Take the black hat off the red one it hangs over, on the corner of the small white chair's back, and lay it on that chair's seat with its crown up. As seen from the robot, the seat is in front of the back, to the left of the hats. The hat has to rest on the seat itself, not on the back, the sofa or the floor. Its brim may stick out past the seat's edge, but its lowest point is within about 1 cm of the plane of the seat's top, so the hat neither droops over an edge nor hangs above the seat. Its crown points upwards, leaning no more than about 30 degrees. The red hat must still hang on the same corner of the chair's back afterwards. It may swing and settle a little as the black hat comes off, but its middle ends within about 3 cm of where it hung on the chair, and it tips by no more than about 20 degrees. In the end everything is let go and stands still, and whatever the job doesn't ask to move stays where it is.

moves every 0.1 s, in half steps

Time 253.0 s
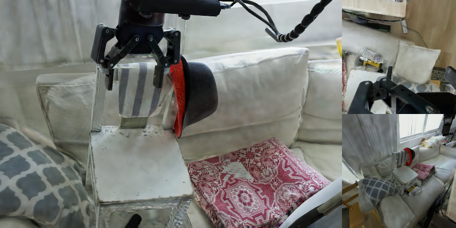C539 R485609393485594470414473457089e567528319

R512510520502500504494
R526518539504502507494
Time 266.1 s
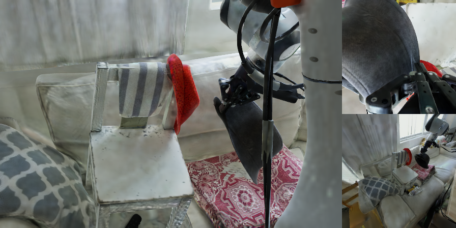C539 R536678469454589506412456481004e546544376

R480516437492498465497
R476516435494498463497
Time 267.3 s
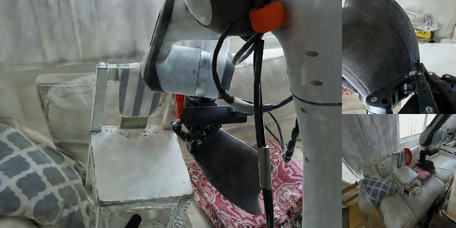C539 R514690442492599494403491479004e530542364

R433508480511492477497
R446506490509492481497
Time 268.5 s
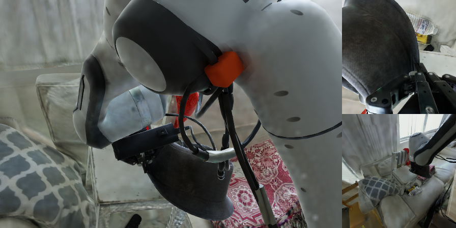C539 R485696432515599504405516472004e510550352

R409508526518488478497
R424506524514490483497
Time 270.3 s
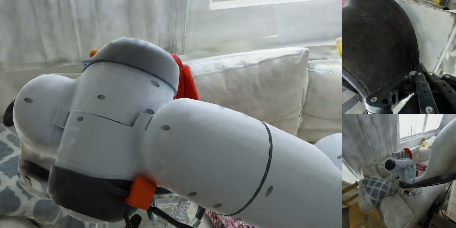C539 R456707447537584540418550470004e485583341

R471524516504492501497
R471524513503492500497
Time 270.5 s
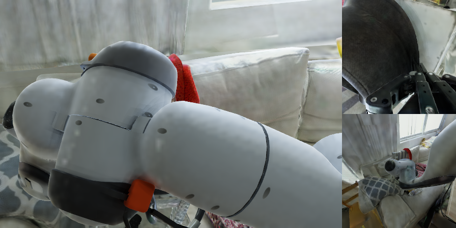C539 R455707448537584540418550471004e485584341

R472526512501492501497
R473528510501492501497
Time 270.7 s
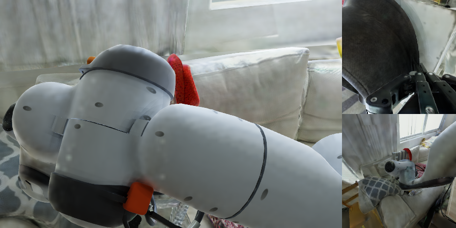C539 R455709448537583541419551471004e485585341

R473526510500494503497
R473522508500494503497
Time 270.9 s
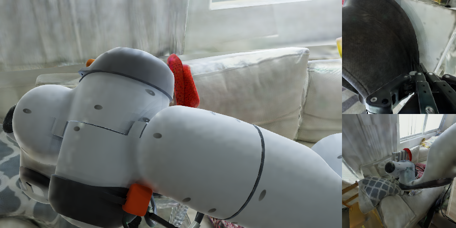C539 R455710449537583541419551471004e484586341

R473518508500494503497
R472514506500492503497
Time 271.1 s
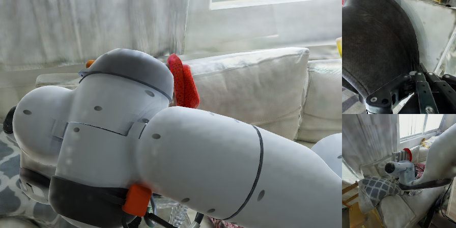C539 R455710449537583541419551471004e484586342

R473512505500492503497
R473512505500494503497
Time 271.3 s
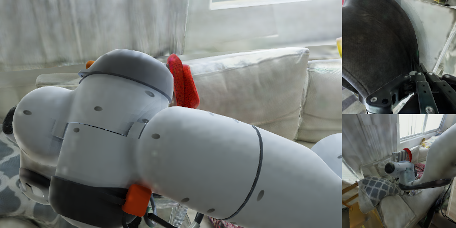C539 R454711449536583542419550470004e484587342

R479510505500494503497
R487506505
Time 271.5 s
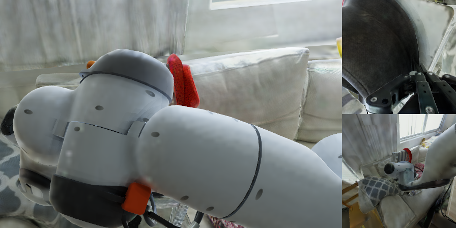C539 R452711449535584542419550469004e484587343

R496502504
R500500503
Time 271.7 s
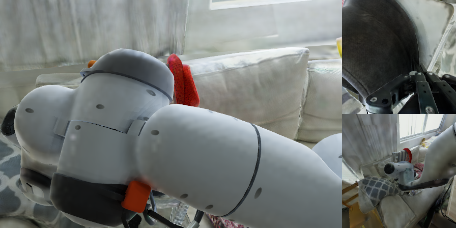C539 R452712449535584542419549469004e484587343

hold
hold
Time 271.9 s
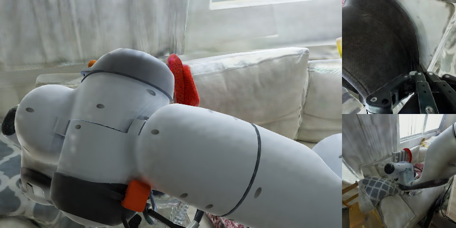C539 R452712450535584542419550468004e484587344

hold
hold
R501500499500500500514
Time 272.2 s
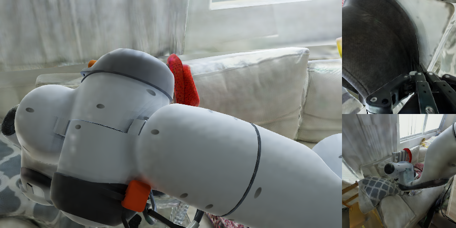C539 R452712450535584542419549468004e484587344

R501498499500500500514
R501498499500500500513
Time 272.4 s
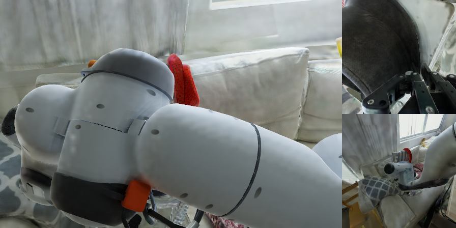C539 R452712450535584542419550468015e484587344

hold
hold
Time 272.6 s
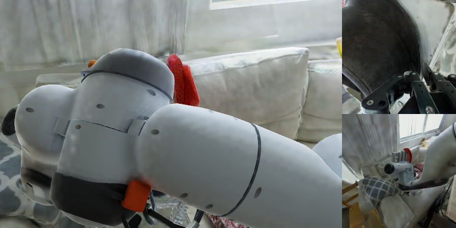C539 R452712450535584543419549468018e484587343

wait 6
R494482489
R488464480
R475428465500500500510
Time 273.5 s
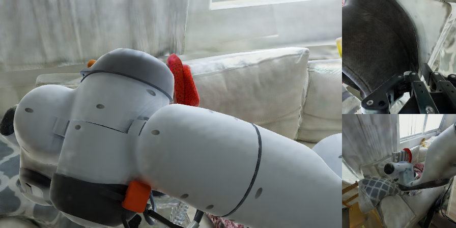C539 R451711449534584543419549468018e484587343

R471394450499502499510
R473364438497502497540
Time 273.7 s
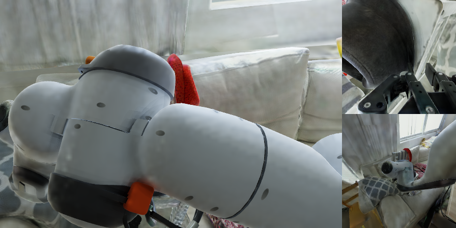C539 R446704447533583544419549468030e485583340

R477346428497504497540
R495384442494504497540
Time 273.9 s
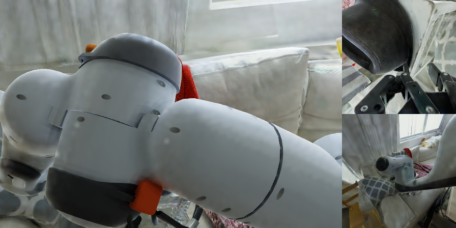C539 R443693443533583545419550468045e487577336

R508430457494504497540
R521472476494504497539
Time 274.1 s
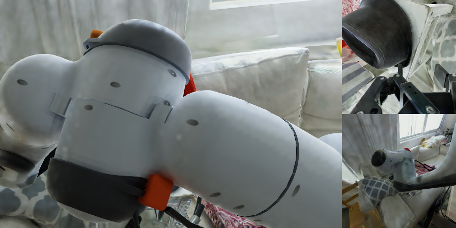C539 R441687440533584544419549468063e489573334

R524494490497504497530
R521500492497502497521
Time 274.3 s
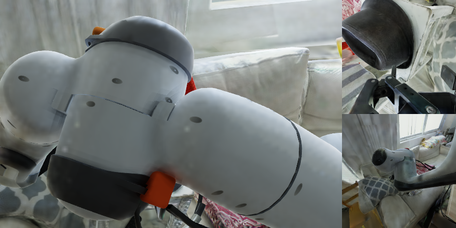C539 R443687440534584543419549468082e489572334

R514498494497502497511
R508494494
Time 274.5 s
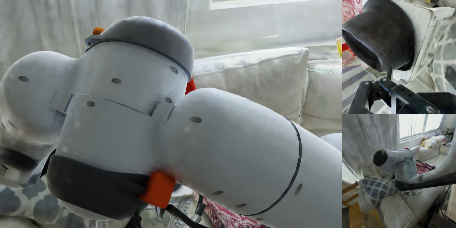C539 R444688440534584543419549469089e489572334

R503492494
R501492496
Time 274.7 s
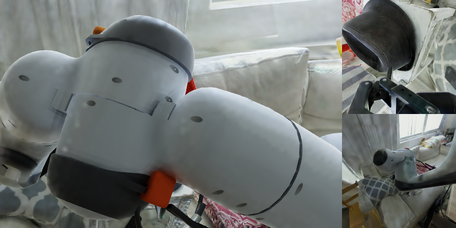C539 R444687440535584542419550469089e489572334

R501494496
R501496496
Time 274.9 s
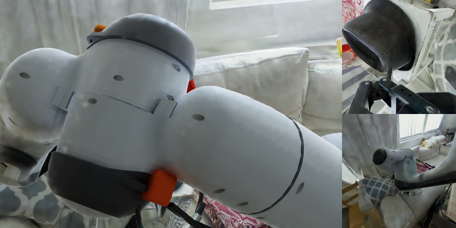C539 R444687439535584542419549469089e489571334

hold
hold
